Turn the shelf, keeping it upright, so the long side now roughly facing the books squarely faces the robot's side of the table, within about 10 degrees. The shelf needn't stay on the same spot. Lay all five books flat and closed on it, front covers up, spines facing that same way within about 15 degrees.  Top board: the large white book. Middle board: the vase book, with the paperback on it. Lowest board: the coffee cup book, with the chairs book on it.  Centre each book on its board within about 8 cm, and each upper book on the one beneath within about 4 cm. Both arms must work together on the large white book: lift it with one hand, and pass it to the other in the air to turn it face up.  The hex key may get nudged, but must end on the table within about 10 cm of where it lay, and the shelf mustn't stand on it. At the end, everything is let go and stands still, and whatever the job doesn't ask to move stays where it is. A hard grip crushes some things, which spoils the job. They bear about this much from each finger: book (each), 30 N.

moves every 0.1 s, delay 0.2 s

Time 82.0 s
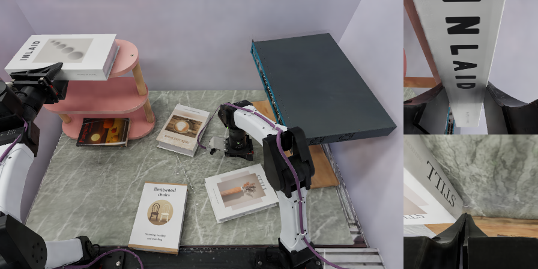C555 R544701357515598486502514599000 L400612383503502600499400502039

L500502500
L500502500
hold
hold
hold
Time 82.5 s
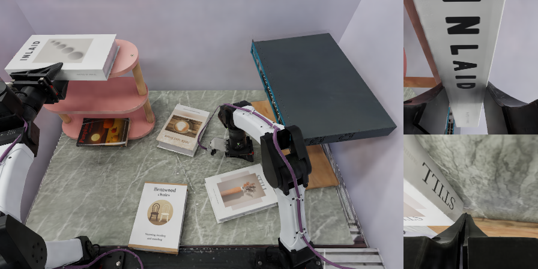C555 R545703356517597484503516599000 L400613383503502600499400502039

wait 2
R497494501502498501500 L500502500499500500514
R495489500504496502500 L500502500
R489476496508491504500 L500503500499500500515
R485464492512486505500 L499498499502500501505
R485466492511487505500 L499497499
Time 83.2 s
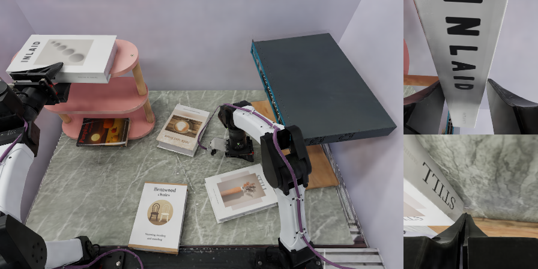C555 R545702356517597484503515599000 L400614383503505600497400505052

R482464488512484507500 L499497499502500502515
R483469486512483508500 L499495499503500502515
R488479484509484506500 L499493499503500502511
R487474480512482509500 L499493499503500502507
R486472478514480511500 L499493499503500502506
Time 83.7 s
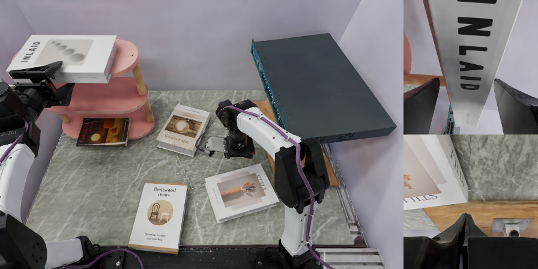C555 R541687351512599500488501599000 L400615383503506600497400506070

R490476472515479513500 L499493499503500502510
R491477472517478516500 L499493499503500502506
R493486476518478518500 L500495495502500502500
R494494479518478519500 L501497491
R495502483518480520500 L501499481500501501500
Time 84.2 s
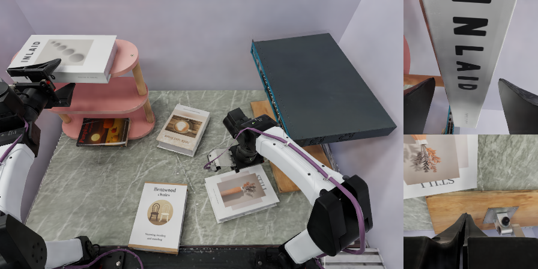C555 R542676339498598520471480594000 L400615383503505600497400505081

R497507488519482521500 L503499471
R502512495521486521500 L504496460501502502500
R504514500523488521500 L505496455500503503500
R506515507524491521500 L513504456498507506500
R506514513525494521500 L521512460496510509500
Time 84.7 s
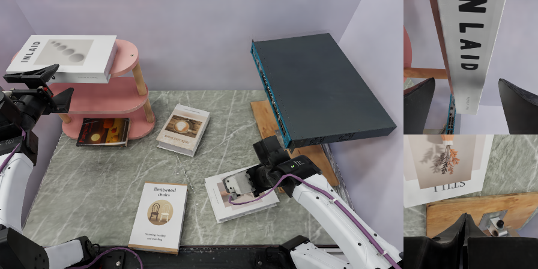C555 R548679328475589538465456583000 L400614374504503600498400503081

R508510520526496521500 L532524469495516513500
R508505524527498521500 L539530475494519515500
R501499523522496516500 L530526484495516512500
R501495522520497516500 L531526486495516512500
R503492522518499517500 L536525486496518513500
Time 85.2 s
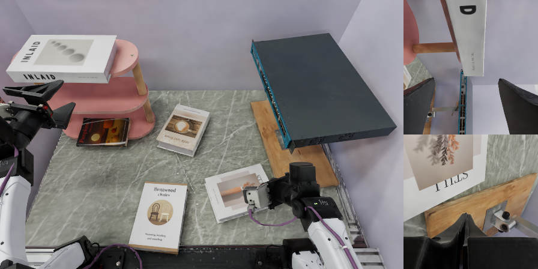C555 R557686329464573558482434573000 L408616363516504599509400502081

R511497519513503520500 L542527484496521514500
R517500516509506521500 L544528483497522514500
R511501515505504521500 L543529482498522514493
R507504513501503522500 L542530482498522514493
R502504512498502523500 L542530482498523514486
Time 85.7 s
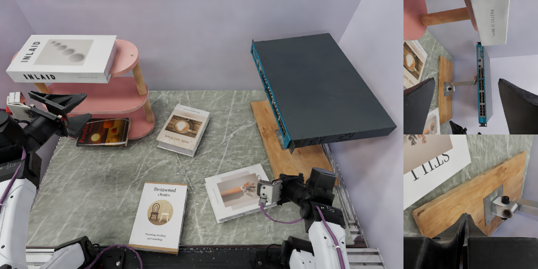C555 R567687335460559571506425566000 L422625358539510592525403500080

R500502513497502524500 L542529482499523513487
R499498515497502524500 L542532483499524513486
R497492519497501523500 L541535484498524512489
R495492520497501523500 L540537485498524512486
R493494520495500523500 L539538484498524511488
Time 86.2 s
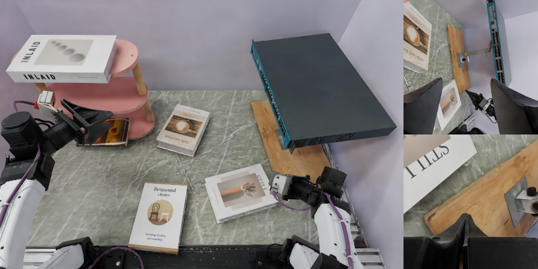C555 R570693336451557566531440574000 L437633353560516578538408489058

R490497518494499522500 L539537483499524511486
R489498518493499522500 L538537482499524510490
R486500516492498522500 L537536482499524510486
R483502514490498523500 L537537482499524510491
R481504512489497523500 L537538481499524510486
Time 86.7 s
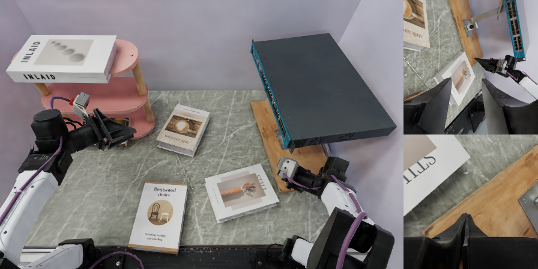C555 R570696341440554560545461580000 L452644348577524559545414476036

R478504510488497522500 L537537480500524510491
R479501507493496518500 L525526484500518507494
R481498505496496514500 L524525484501518507490
R484497505499496511500 L525525484502519506493
R486496506501496509500 L525522484501518506493
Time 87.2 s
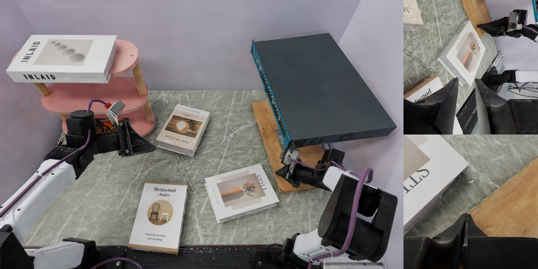C555 R567701344431551551551484584000 L464656344586532539546418465020

R487495506502496507500 L528525483501520506493
R488494504503497506500 L528524484502521506494
R489492504504497506500 L526519486503519505500
R490493504504497506500 L527521485504520505495
R490493504504497505500 L527522485505521505495
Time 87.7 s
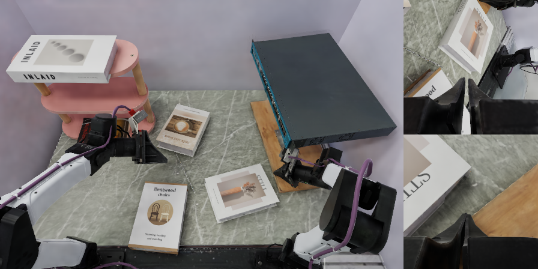C555 R566701345430551550551488585000 L474668339590539519543422454006

R491493504504497505500 L525519487505519504500
R494495504503498503500 L526523486504520504500
R497497503503499502500 L525525485504521504500
R500499502 L523522487504520504500
L525525486505521504500
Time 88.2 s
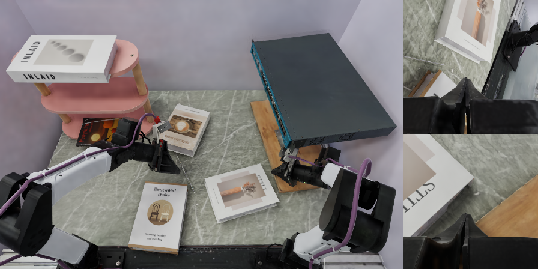C555 R563700345426546549549487586000 L483678334589545502537428442000

L523525486505520503500
L522524486505519503500
L519523488504517502500
L516518490504515502500
L513514492503513501500
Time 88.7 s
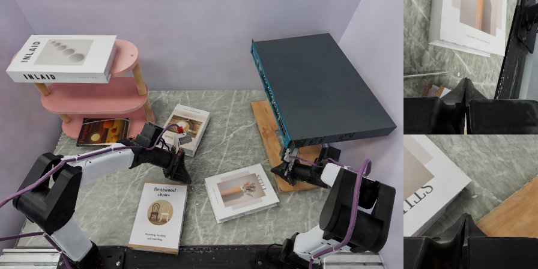C555 R563699346426545550549486586000 L492690330586550485527433430000

L511510493502511501500
L509508493501509501500
L508506493500508501500
L506503494499506501500
L505502494498505501500
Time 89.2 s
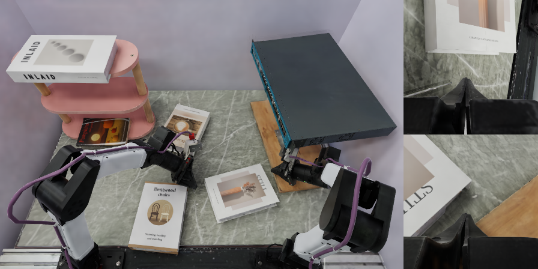C555 R563699346426545550549486586000 L496696329583551479520437425000

L505502494497504501500
L506504494497505502500
L507504493497505502500
L506502494497504501500
L503500494497503501500
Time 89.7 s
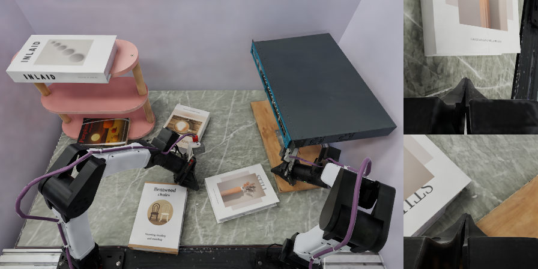C555 R563699346426545550549486586000 L498699328582552476517438424000

L502498495497502501500
L502498495497502501500
L502498495497502501500
L501498495497502501500
L501498496497502501500
L500498496
L500499497
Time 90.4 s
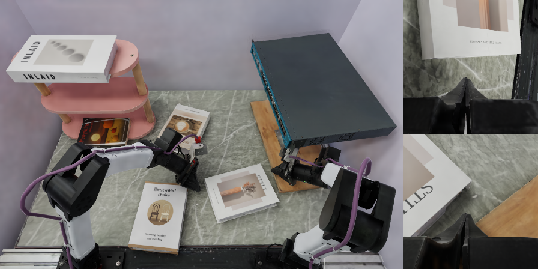C555 R563699346426545550549486586000 L498699328581553474517437424000

L500499497
L500499498
hold
L501498500
hold
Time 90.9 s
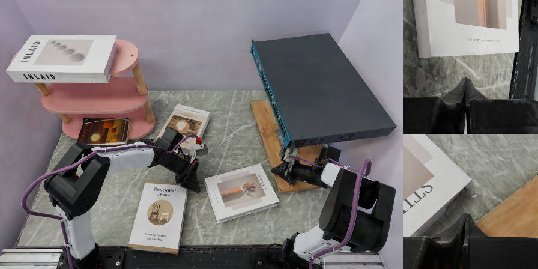C555 R563699346426545550549486586000 L498699327580553473517436425000

hold
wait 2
R499501500499500500500 L503501503501500499500
R499503500498500499500 L505503504502499498500
R497506500497499499500 L508508505
R496508500497499498500 L511513505
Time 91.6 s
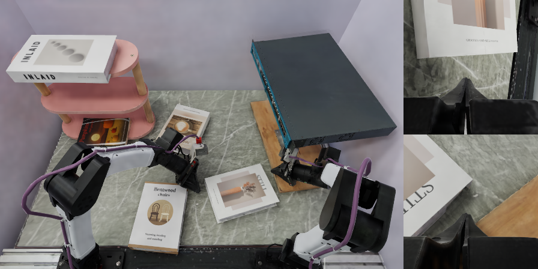C555 R563700346426545549549487586000 L498699327581552472516435425000

R492509500497499499500 L512515503
R489508501 L512516502498498501500
R487506501 L513510504
R486503501 L514506506
R490500503 L511503507
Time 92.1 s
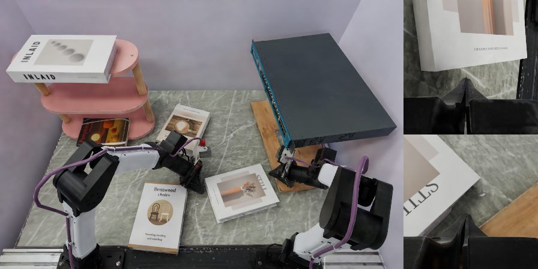C555 R561703344426548546548490587000 L502704327581551471514436425000

R492496505 L510501507
R493492506503501499500 L509502507
R492492505503501499500 L509502507
R490492503 L509502507
R487493500502499502500 L511501507
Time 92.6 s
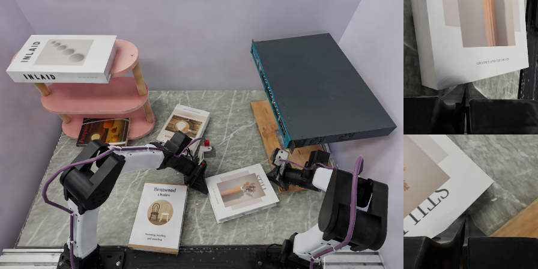C555 R558705343427550546548490587000 L505704328581551471514435426000

R486493498501498503500 L511500507502498501500
R484493497500497504500 L511500507503499500500
R484493496499497505500 L510500507504499500500
R484493495499497505500 L509500507504499500500
R484493494499497506500 L509500507504499499500
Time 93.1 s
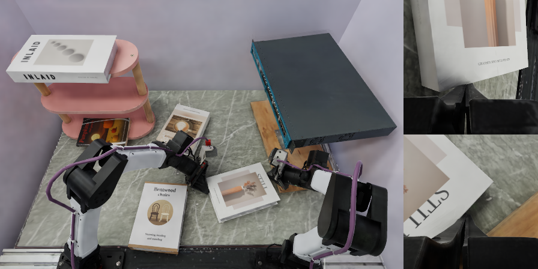C555 R559705344430552549549486586000 L506704328580551470516433428000

R484493494499496506500 L509500507504499499500
R483493494499496506500 L508500507505499499500
R484493494498496507500 L508500507505499499500
R484494494498496507500 L508500507505499499500
R485495493498496507500 L508500507505499499500
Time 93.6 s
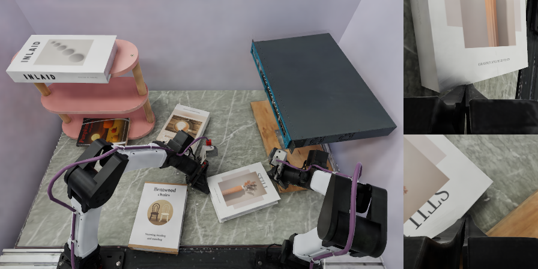C555 R559705345431552550549484585000 L506705328580551470516432428000

R485495493498497507500 L508499507505499499500
R485495493498496507500 L508500507505499499500
R485496493498496507500 L508499507505499499500
R485496493497496507500 L508499507505499499500
R485496493498496507500 L508499507505499499500
R485496493498496507500 L508499507505499498500
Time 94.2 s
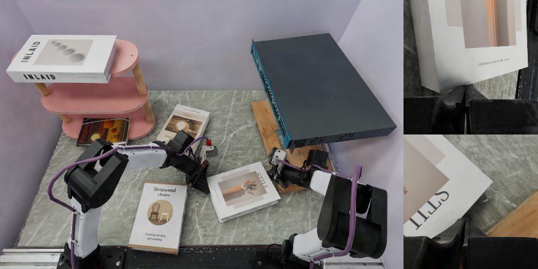C555 R559704345431552550550484585000 L506705328580551470517432428000

R485496493498496507500 L508500507505499498500
R485496493497496507500 L507500507506499498500
R485496492498496507500 L507500507506499499500
R485495492498496507500 L507500507506499499500
R484494492499495507500 L506499508507499499500
R484492492500494508500 L506499508508499500500
R483485491505492509500 L505494508513499502500
R483479491509490510500 L504489508517499503500
R482471491514488511500 L504482509522499504500
R482465491518487513500 L503473510527500503500
R483461492521486514500 L502464512530502502500
R482459493524486514500 L501458513532503501500
